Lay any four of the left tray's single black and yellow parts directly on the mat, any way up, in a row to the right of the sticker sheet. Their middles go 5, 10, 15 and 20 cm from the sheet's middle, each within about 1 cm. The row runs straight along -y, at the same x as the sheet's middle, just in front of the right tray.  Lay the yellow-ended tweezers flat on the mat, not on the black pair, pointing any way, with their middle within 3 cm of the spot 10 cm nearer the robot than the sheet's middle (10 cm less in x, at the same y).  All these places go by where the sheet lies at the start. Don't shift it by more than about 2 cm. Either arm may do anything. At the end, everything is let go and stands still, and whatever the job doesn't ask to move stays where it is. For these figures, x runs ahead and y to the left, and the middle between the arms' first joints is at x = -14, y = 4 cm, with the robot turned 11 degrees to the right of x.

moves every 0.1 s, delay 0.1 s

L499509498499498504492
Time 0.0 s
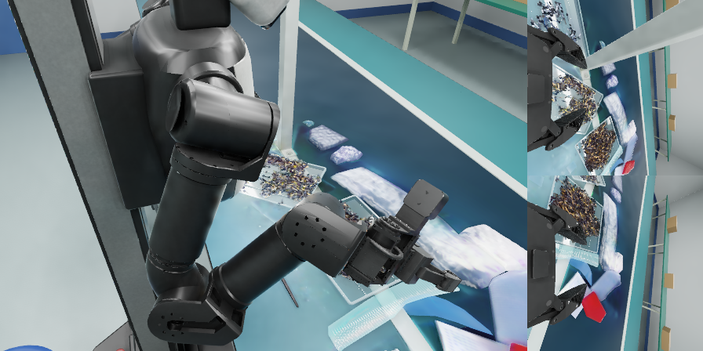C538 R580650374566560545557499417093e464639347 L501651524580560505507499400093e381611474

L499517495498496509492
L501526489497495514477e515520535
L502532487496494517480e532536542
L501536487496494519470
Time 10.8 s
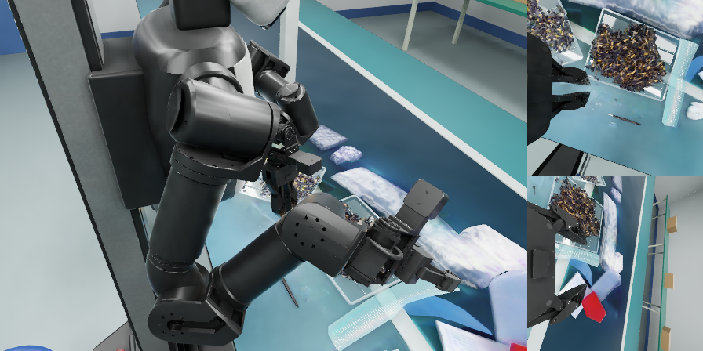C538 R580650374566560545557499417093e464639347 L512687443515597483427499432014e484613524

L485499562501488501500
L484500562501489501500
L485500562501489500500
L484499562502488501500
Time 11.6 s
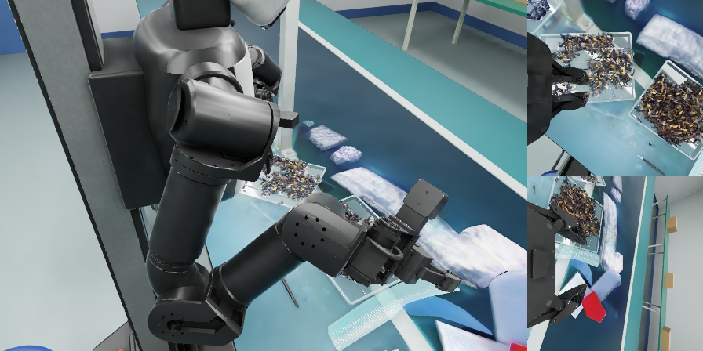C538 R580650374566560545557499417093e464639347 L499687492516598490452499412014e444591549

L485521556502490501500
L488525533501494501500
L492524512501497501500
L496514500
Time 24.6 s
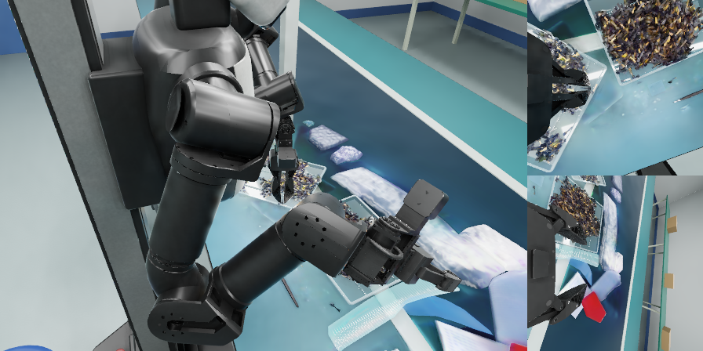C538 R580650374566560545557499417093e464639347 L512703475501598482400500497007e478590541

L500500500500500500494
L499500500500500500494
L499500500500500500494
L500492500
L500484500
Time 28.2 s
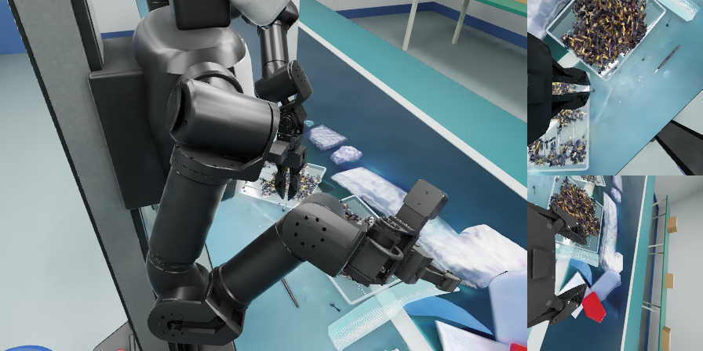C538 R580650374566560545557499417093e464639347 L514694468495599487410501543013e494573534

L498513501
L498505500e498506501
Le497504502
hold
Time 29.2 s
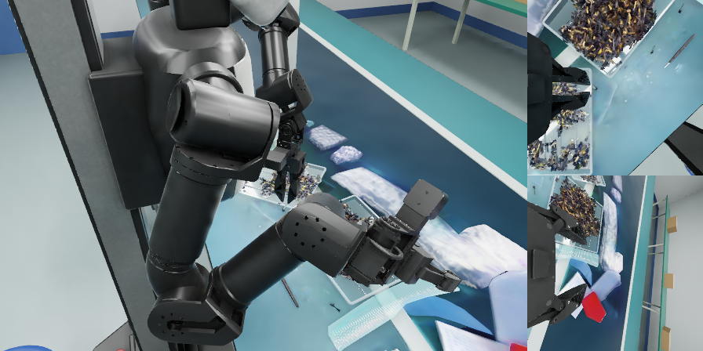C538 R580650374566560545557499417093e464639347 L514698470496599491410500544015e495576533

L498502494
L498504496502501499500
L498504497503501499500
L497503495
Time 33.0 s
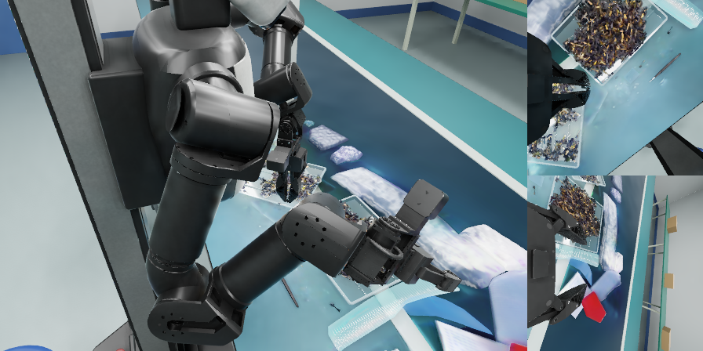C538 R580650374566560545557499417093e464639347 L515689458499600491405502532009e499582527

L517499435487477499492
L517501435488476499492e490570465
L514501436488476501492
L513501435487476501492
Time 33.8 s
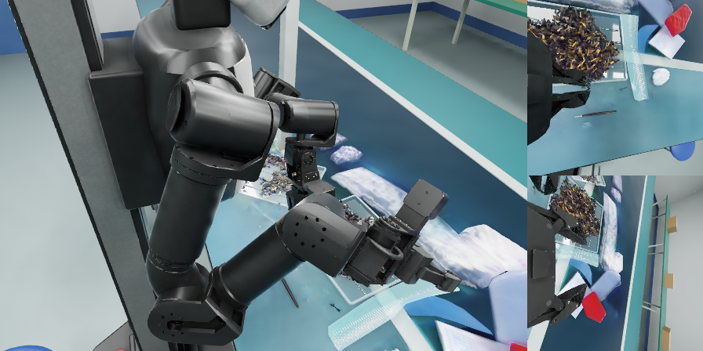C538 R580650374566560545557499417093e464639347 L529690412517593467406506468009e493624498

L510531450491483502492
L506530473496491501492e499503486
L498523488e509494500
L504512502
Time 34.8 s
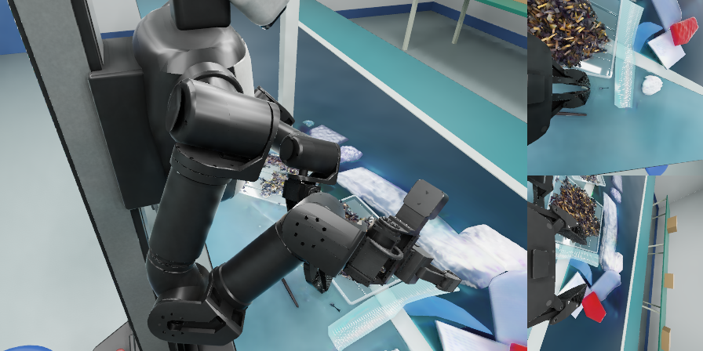C538 R580650374566560545557499417093e464639347 L534702392524589461415499447008e488631485

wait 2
L501502500
L501504500501499500492
L500505501
L499504500e506495504
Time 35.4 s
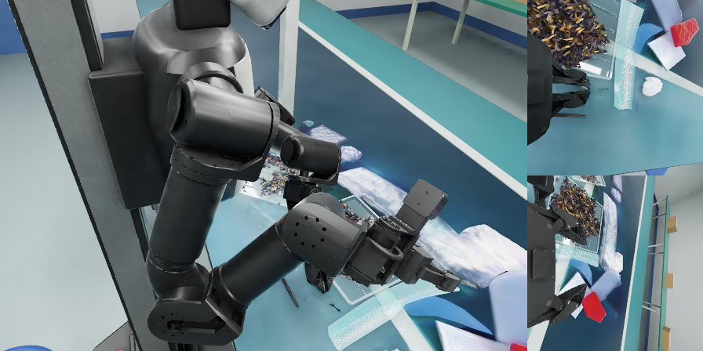C538 R580650374566560545557499417093e464639347 L534703392525589462416500446008e488631485

L499503500500500500514e506495505
L502502503501500499509
L500501502500500500506
hold
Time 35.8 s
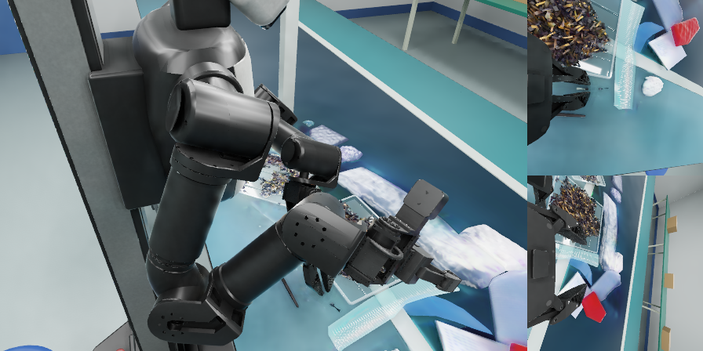C538 R580650374566560545557499417093e464639347 L534703392525589462416500446016e490630485

hold
hold
L500491501
L499483502
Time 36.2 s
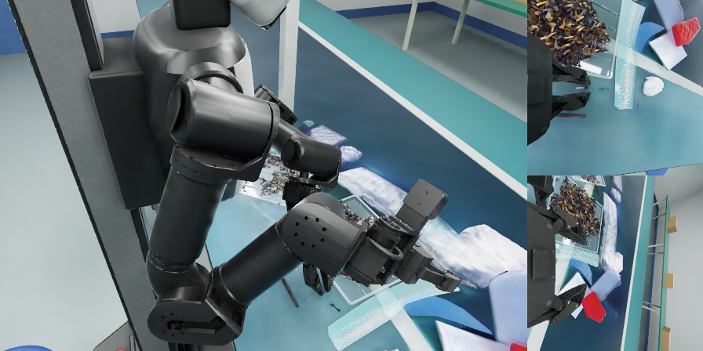C538 R580650374566560545557499417093e464639347 L534703392524589462416500446016e490630486

L497465513500499500500
L493453524501499501500
L491465540501497501500e495498528
L490483552501496502500e491495544
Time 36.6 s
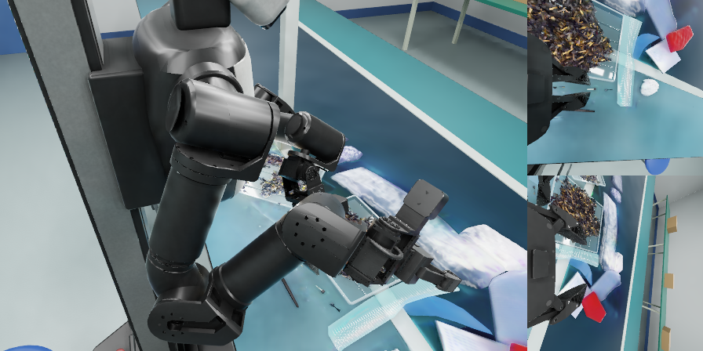C538 R580650374566560545557499417093e464639347 L530689399523590463416499445016e488630489

L489498566504496502500
L488499563503496502500
L485501562503496502500
L485500563504497502500e481480553
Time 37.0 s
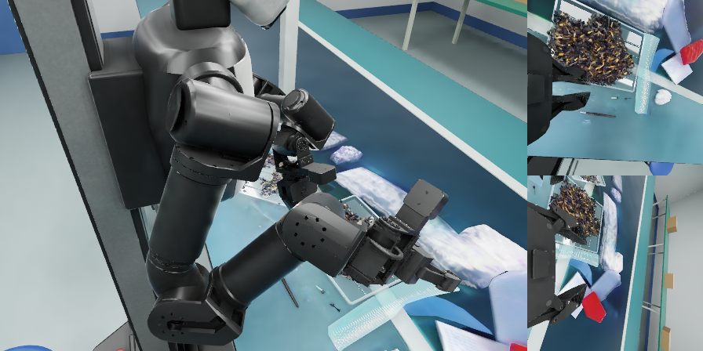C538 R580650374566560545557499417093e464639347 L525687423522592467419499441016e481628507

L485500563504497502500e481473554
L487500564504497502500
L485501563504496502500
L486499563504496502500
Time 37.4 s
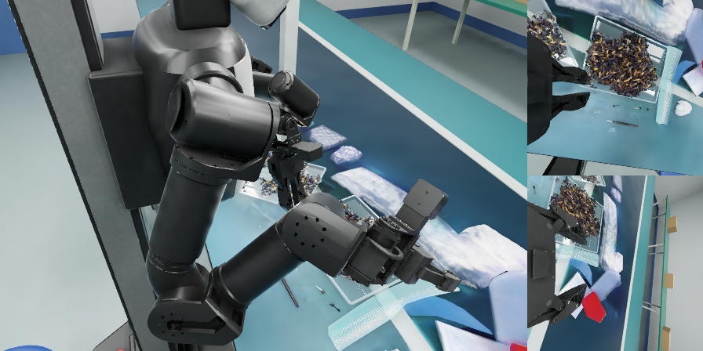C538 R580650374566560545557499417093e464639347 L519687448520594473422499438016e472618527

L484500563503496503500e467462542
L485499563503496502500e465456539
L484500565505497502500
L483500563504497503500
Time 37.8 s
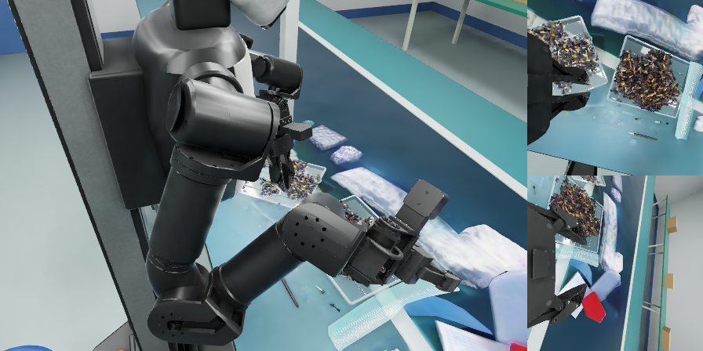C538 R580650374566560545557499417093e464639347 L512687473518596478425498434016e457604542

L484499563504496502500
L483499563504496502500
L481500562504497503500
L481501563504496503500
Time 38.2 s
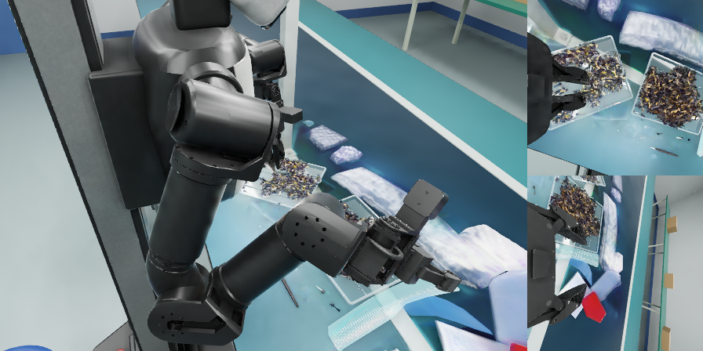C538 R580650374566560545557499417093e464639347 L506687498516597483428499430016e442589550

L483512559503496503500
L483523556503496503500
L486527533502497503500
L491525512501499502500
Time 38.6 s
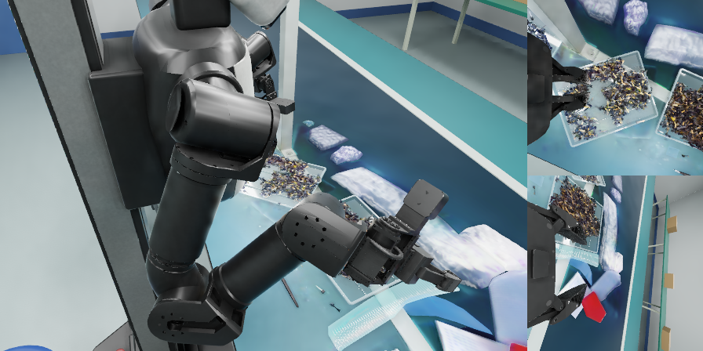C538 R580650374566560545557499417093e464639347 L501692521514598488431501427016e433579551

L497514499
L497505500
hold
hold
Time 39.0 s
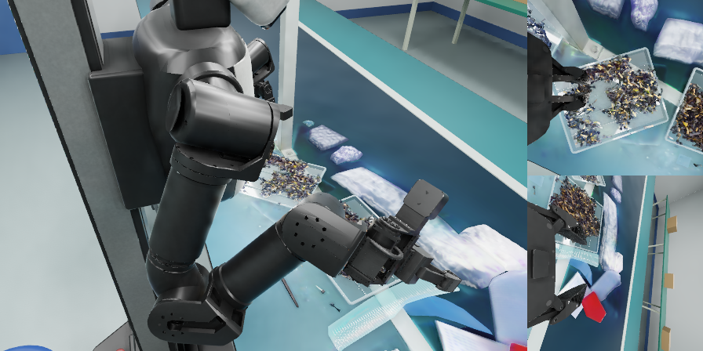C538 R580650374566560545557499417093e464639347 L500697522513598488431500427016e433581551

hold
L503505498
L507509495
L506511494
L503511496
L500509499
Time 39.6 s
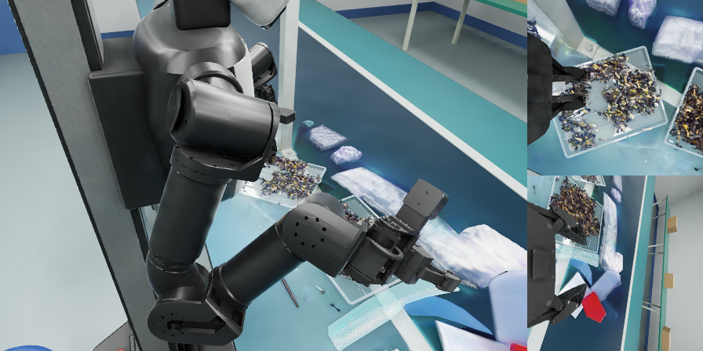C538 R580650374566560545557499417093e464639347 L502700520513598488431500427016e435584550

L500507499
L500505500
L500504500
L499503501
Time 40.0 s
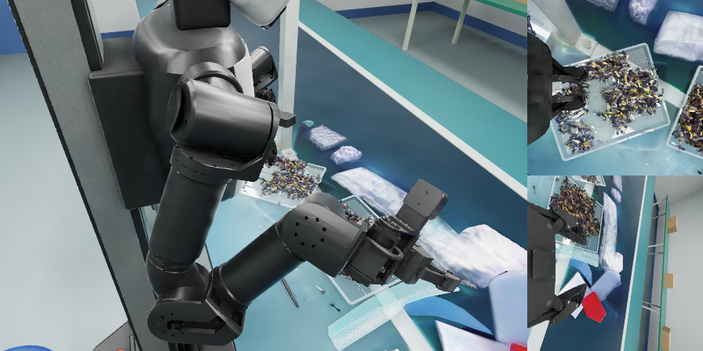C538 R580650374566560545557499417093e464639347 L502702520513598487431500427016e436586550

L500502502
L500501502
L500501503
L500501503
L500501502
L500501502
L500500502
L500501503501499500493
L501501503501499500493
L500501503501500501486
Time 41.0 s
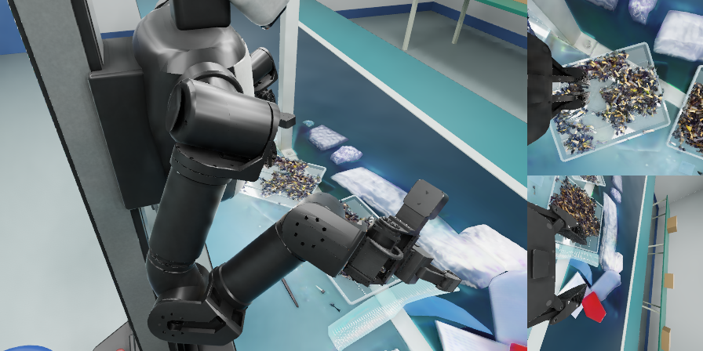C538 R580650374566560545557499417093e464639347 L502703519513598487431500427014e436586550

L499501501500500501489
L499500500500500501495
L499500500500500500494
L499500500500500500494
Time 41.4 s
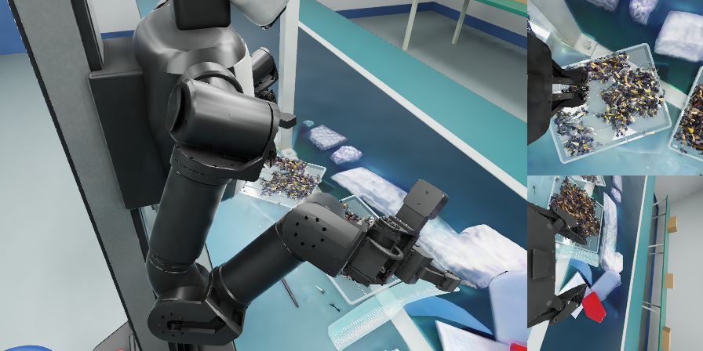C538 R580650374566560545557499417093e464639347 L502703520513598488431500427006e437586550

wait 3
L499493499
L499485499
L503466489
L508451477499501499494
L517464458498504496494
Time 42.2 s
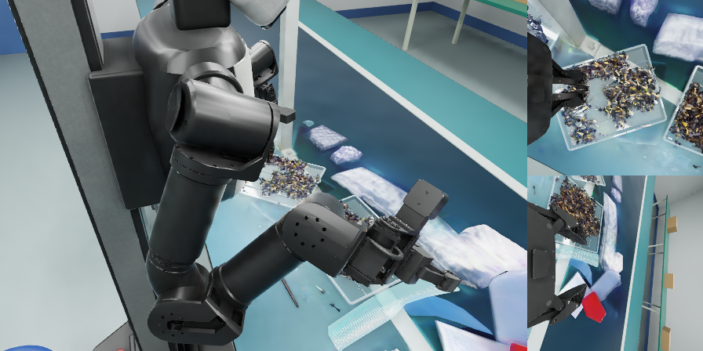C538 R580650374566560545557499417093e464639347 L500697519511599489432499426006e436584551

L519484445498504496494
L516496434496505497494
L519498434496505496494
L517500435497505497494e536548479
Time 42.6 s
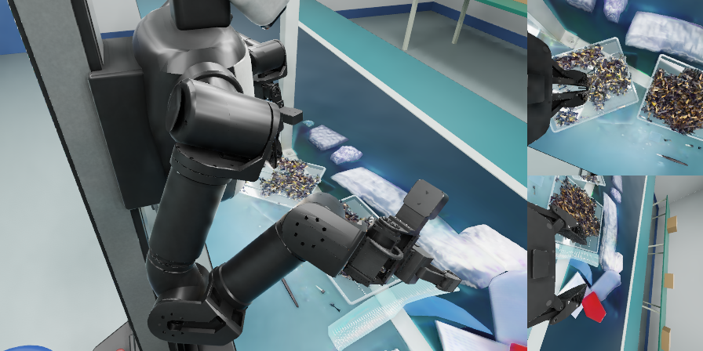C538 R580650374566560545557499417093e464639347 L507688496514598485429500430006e446592548

L516500435497505498494e538550473
L516500433496504498494
L516501435496504498494
L515501435496504498494
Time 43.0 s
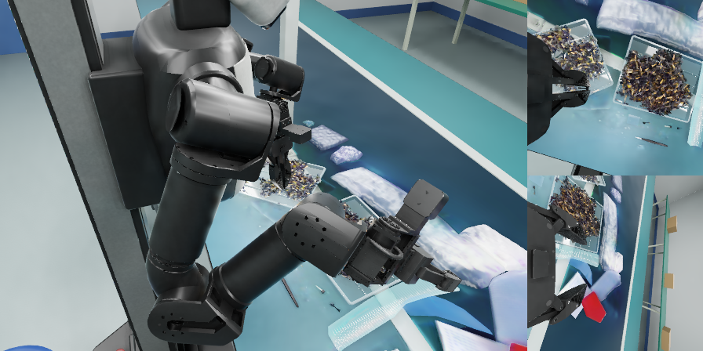C538 R580650374566560545557499417093e464639347 L513689471516597482424500435006e461610538

L514501435496504498494
L512502435496504499494e540513466
L513501436497504499494e542506466
L514501438498504498494
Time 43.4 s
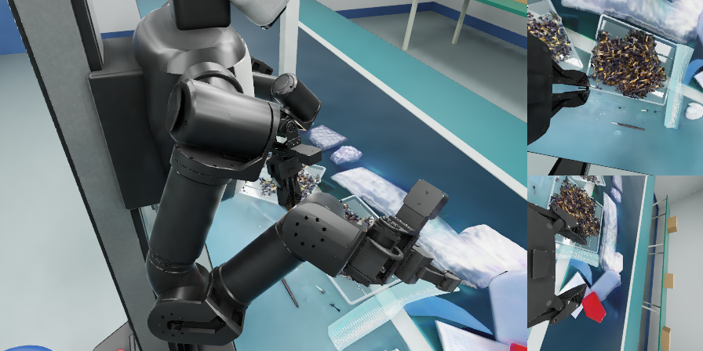C538 R580650374566560545557499417093e464639347 L518690445517596476421499438006e476621522

L512501436498504498495
L512502436497504498495
L513502436497504498495e532496458
L513513441498504499495e529493461
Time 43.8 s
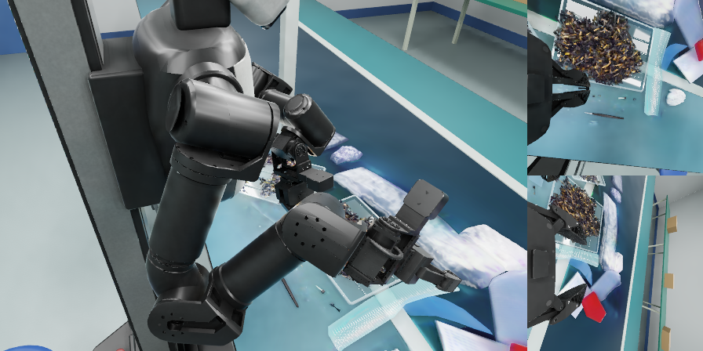C538 R580650374566560545557499417093e464639347 L524691420519594472418499443006e488624506

L514525448499504498495
L508525469
L501519485
L500511496e504497498
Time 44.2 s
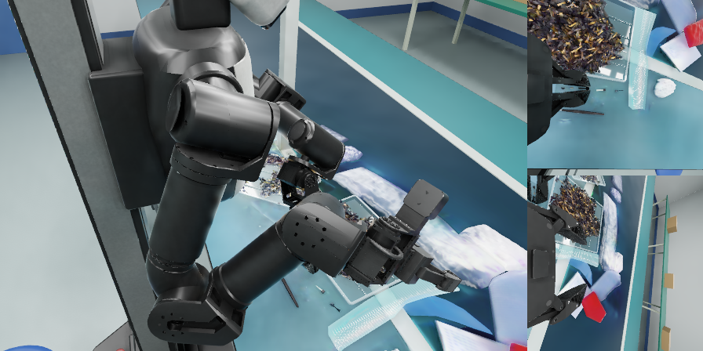C538 R580650374566560545557499417093e464639347 L529699403520593470416500446006e496623493

L499503498e504496501
L502499500
L502498499
L501498499
